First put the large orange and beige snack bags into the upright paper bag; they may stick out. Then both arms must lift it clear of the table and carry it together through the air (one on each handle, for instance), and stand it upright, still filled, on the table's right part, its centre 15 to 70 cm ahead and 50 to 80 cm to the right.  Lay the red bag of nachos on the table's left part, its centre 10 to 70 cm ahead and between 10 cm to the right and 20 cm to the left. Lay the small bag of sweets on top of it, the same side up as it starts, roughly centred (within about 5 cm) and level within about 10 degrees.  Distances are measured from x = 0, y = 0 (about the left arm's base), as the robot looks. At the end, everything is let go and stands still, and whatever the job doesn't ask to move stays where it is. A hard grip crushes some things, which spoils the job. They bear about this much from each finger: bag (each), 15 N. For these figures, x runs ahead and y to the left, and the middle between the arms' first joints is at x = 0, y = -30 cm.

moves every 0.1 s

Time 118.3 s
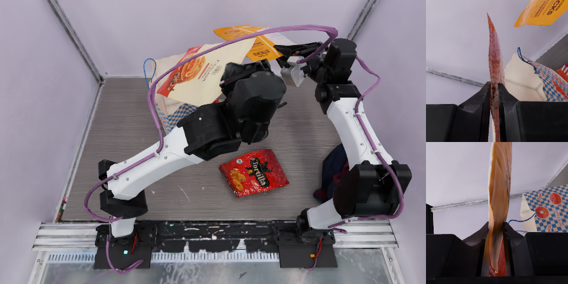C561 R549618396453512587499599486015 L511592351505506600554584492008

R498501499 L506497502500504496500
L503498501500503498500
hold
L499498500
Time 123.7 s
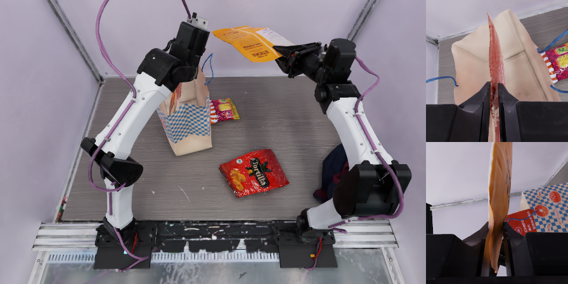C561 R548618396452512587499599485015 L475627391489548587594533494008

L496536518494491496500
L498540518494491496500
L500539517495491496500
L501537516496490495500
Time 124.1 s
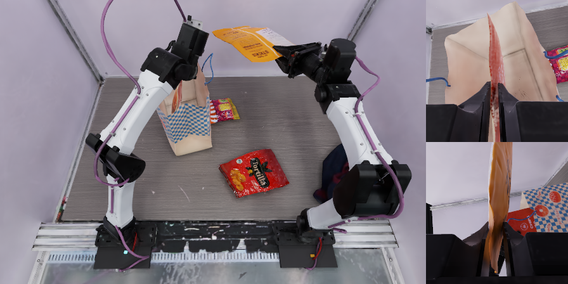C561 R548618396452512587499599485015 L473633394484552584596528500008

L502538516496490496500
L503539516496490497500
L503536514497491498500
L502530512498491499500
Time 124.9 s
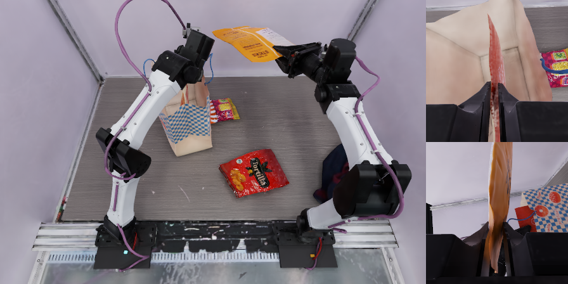C561 R548618396452512587499599485015 L475643398480557580597520510008

L500519508500494502514
L499514507500495502500
L499511506501496503516
L500512505500497502506
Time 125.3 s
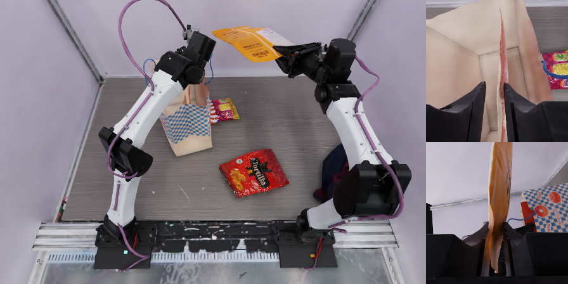C561 R548618396452512587499599485015 L475644398478557579597520512024

L500512505500497502500
L500512506500497502500
L500513505500497503500
L501513504499498503500
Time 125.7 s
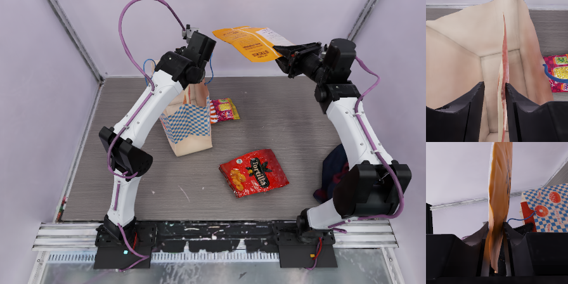C561 R548618396452512587499599485015 L475644399476555580597520515026

L501513503498499502500
L501510503
L500505501
hold
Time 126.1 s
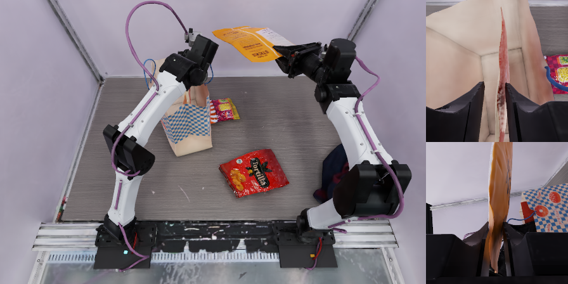C561 R548618396452512587499599485015 L475648400474556579596523515026

L501497498
L500497498
L500497499
L499497499
L500497499
L501497498
L500497498
L500497499
L500497499
L500497499
L501498499
L500497499
L500497499
L500497499
L500497499
L500497500
L500497500
L503488490502500500500
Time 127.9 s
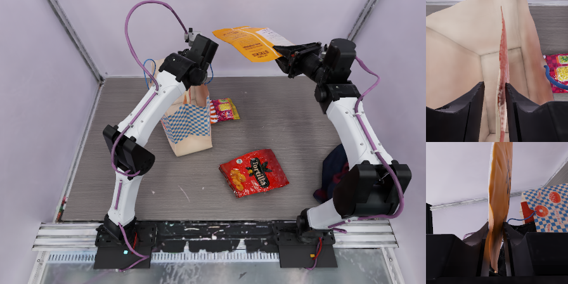C561 R548618396452512587499599485015 L475648400475556579596522515026

L506480480503500501500
L508471471504500502507
L509460464505499502507
L505458466506498501505
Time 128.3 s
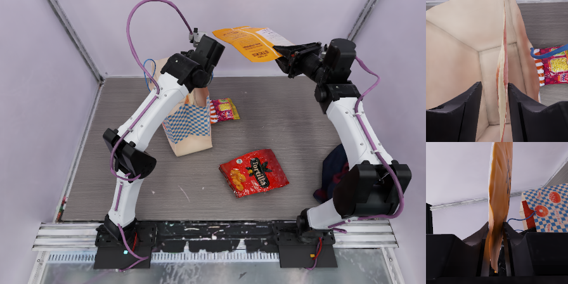C561 R548618396452512587499599485015 L480641393478555581597521512033

L500459467507501507505
L497471469506504515500
L500476467505507522507
L506473468507511525500
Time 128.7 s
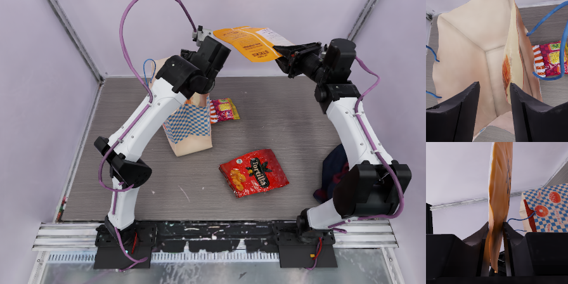C561 R548618396452512587499599485015 L482631382479549585595529507040

L510469471510512524507
L510471473510512525505
L510470474511512525507
L511470474511512525500
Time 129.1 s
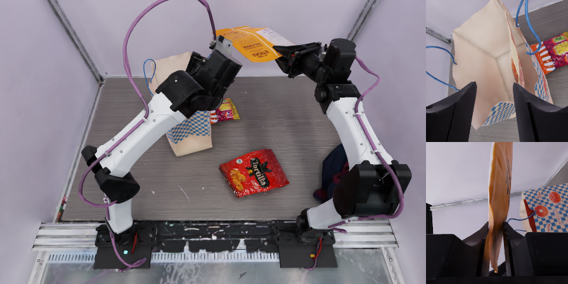C561 R548618396452512587499599485015 L486623372484538591588548495047

R490489495500494500500 L511474477510511523507
R481479490501489499500 L510477479509509521505
R472469486501484499500 L509480482509508519500
R463469479501480497500 L509482481508507519505
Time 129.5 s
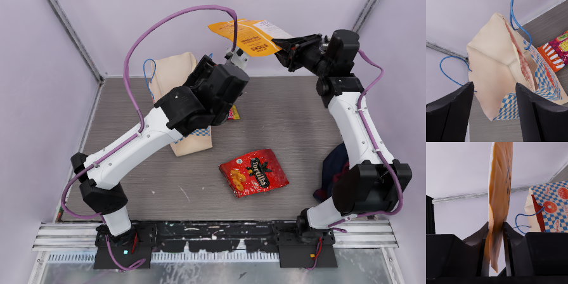C561 R545610395447509584500599489015 L490617364491529595577563488054

R459476474498477496500 L511482478508508519500
R464489476496479495500 L510483481508507517500
R464499474494478494500 L511483478508508518500
R463504472493477492500 L511482477508509519500
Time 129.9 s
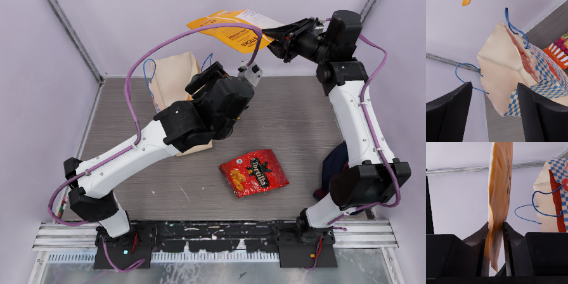C561 R534600389432509573506600493015 L494612357498522598565575485057

R469508476493480493500 L510485481507507516500
R467508471493478492500 L512485479507508517500
R466509467493477492500 L513485477508508518500
R472510471493481493500 L511489481507506516500
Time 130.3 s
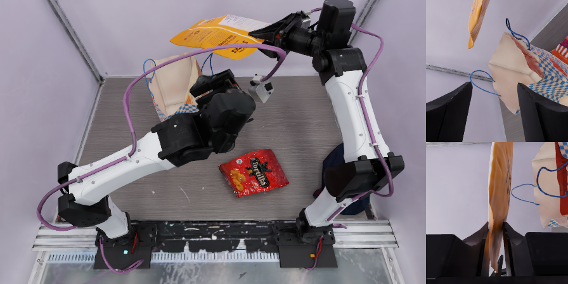C561 R526598384422515561513599493015 L497607351505516599554583484057

R471511469494480493500 L512489480507507516500
R474514469493481493500 L510489483507506514500
R475513472494482493500 L509491483506506514500
R479513475494484494500 L508493485505505512500
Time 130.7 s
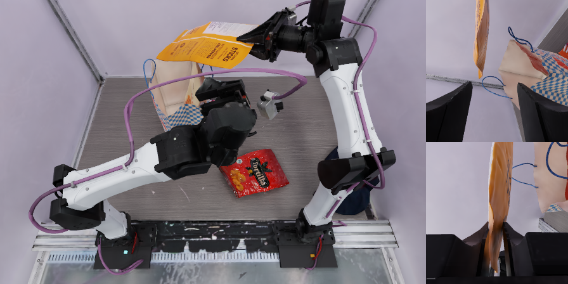C561 R517597378414520547521598496015 L501602343513511599540590484057

R487515480493489496500 L508494486505504511500
R494514486493492497500 L507497489504503510500
R497512489494495498500 L507499490504503510500
R497510491494495499500 L507499491503503509500
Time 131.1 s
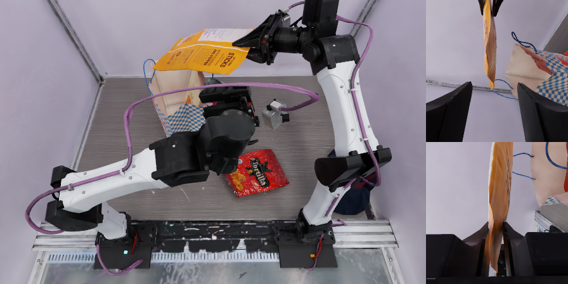C561 R515598375413523543524597496015 L503600340517509598532594486057

R497508492495495500500 L506500492503502508500
R497507492495495500500 L506500492503502507500
R497506493496496500500 L506500491503502507500
R498506495497497500500 L505501492503502506500
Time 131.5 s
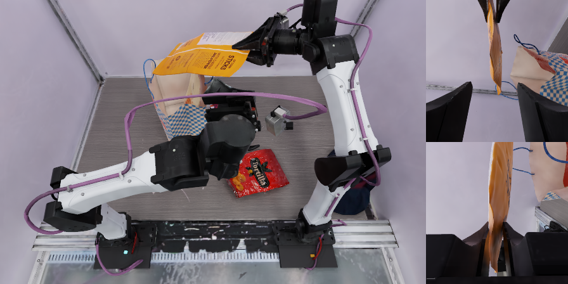C561 R515600374412525540524597493015 L504598338520508598527595487057

R498503497 L504502495502501505500
R499502498 L502504497502500504500
R500502500 L502505499
R500502501 L502505499
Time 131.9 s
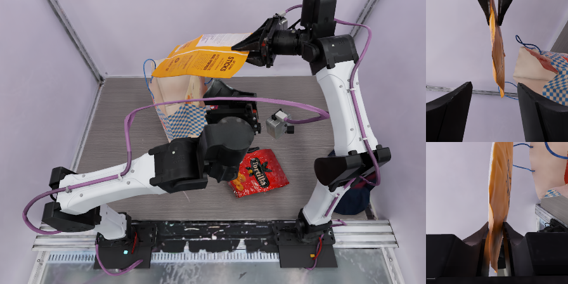C561 R515600373411524538524597493015 L505597337521507598524596488057

R500502501 L502506499
R500502501 L502506499
R500502501 L502505499
R500502501 L502503499
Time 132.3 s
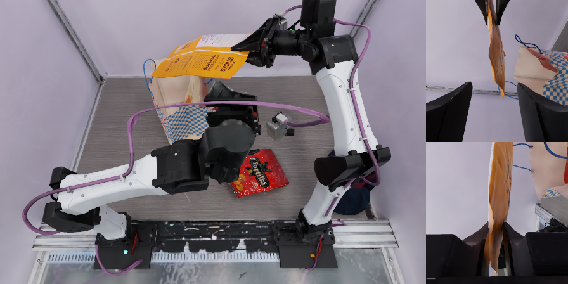C561 R515600373411525538524597493015 L505599337520507598523597489057

hold
hold
hold
hold
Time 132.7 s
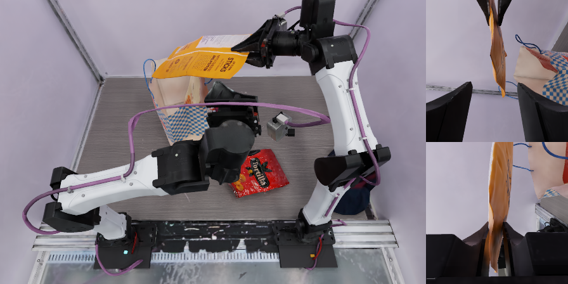C561 R515601373411525538524597492015 L505599337520506598523597489057

hold
L503502515
L506504530499500499500
L508504533
L512505541499500499495
L518504541500502500495
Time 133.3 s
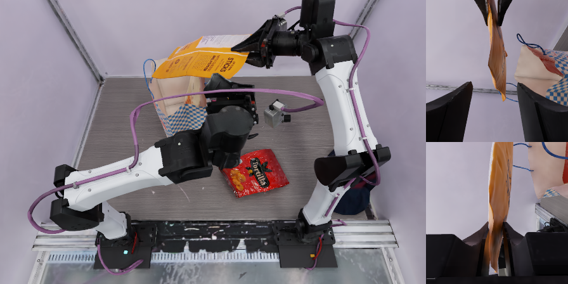C561 R515601373411525538524597492015 L504600345517507598523597489055

L520501541500503499492
L517499540501503499493
L515497534501504498492
L514496529501504498493
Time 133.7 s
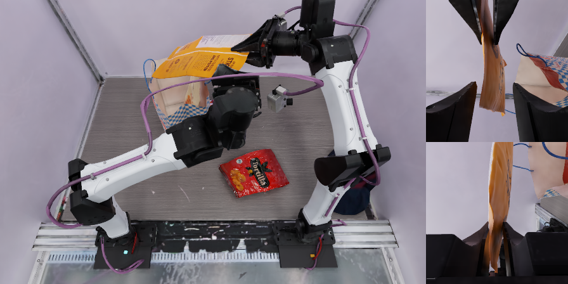C561 R515601373411525538524597492015 L507602356516508598522597489045

L512495520501504497492
L511495514501503497492
L509496509500503498492
L508496507500502498492
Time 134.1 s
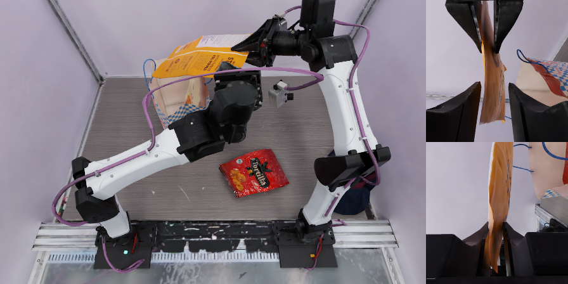C561 R515600374411525538524597493015 L509601359518507598523597489034

L507496507500502498492
L506499507500502499492
L505501507500501500492
L503502505500501500492
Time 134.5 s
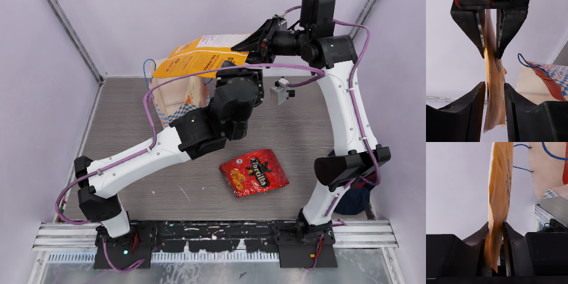C561 R515601374411525538524597492015 L510601360519507598524596489023

L502500503500500500492
L502499501500501500492
R500498498 L502500500500501500492
R500498498 L502502500500501501493
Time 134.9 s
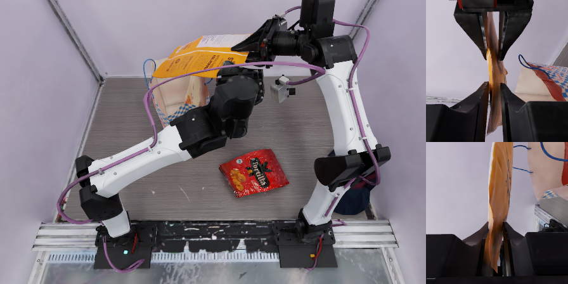C561 R515601374411525539524597492015 L510600361519506598525596489014

R500498498 L502502501500501501494
R500498498 L502502501500500501494
R500499498 L501502501500500500495
R500499498 L501502501500500500506
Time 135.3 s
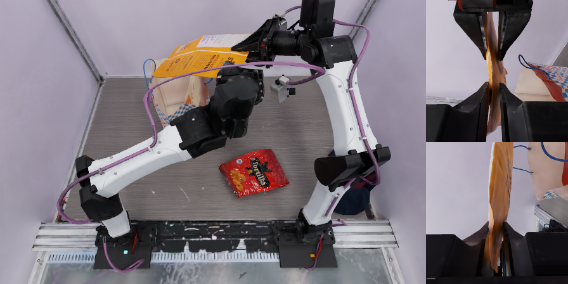C561 R515601374411525539524597493015 L510600361519506598525596489012

R501499498 L501502501
R501499498 L502502501
R501499498499500500514 L501502501
R501499498 L501502501
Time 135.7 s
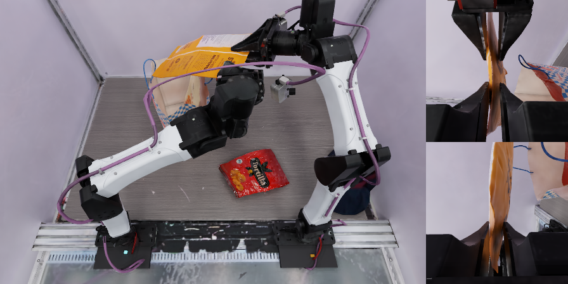C561 R515601374411525539524597493017 L510600361519506598524596489012

R501499498500500500518 L501502501
R502499499500500500508 L497499500
R516496493500500500510 L496498499
R529493489500501499505 L496497499
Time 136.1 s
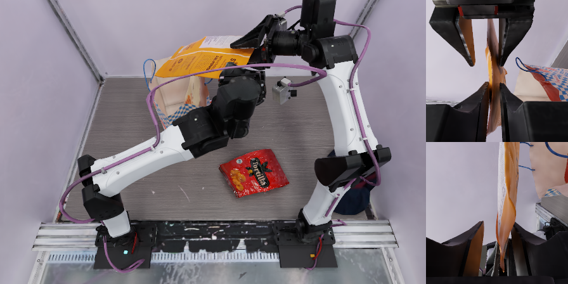C561 R515600372410524537523597493038 L511602361521507598523596488012

R534493486 L495497499
R540493486503501497500 L496496499
R535495485506499496500 L497496499
R528498488506498496500 L497496499
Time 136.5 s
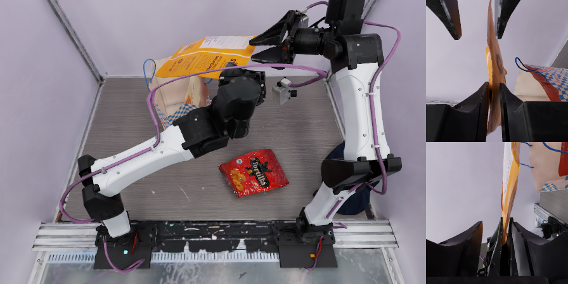C561 R527595369411523540523597497039 L512602361521507598523596488012

R524503492511498494500 L492494501502498493500
R522507496515499492500 L487492503503496487500
R516508498514499493500 L487492503503496487500
R514510500516500492500 L482486503504495483500
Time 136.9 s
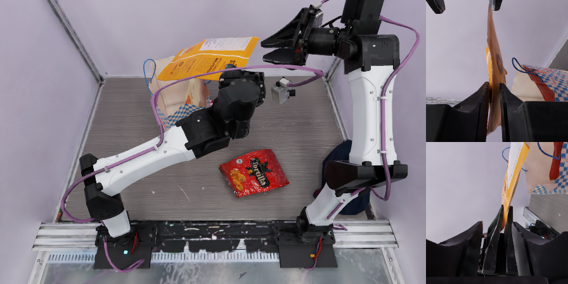C561 R533594367412522543528596509039 L511604363519506598527596489012

R512512503516500492500 L480480501506495481500
R512514507516500491500 L479478500506495480500
R510512509512501493500 L481479499505496483500
R508513511512501493500 L483479499505497484500
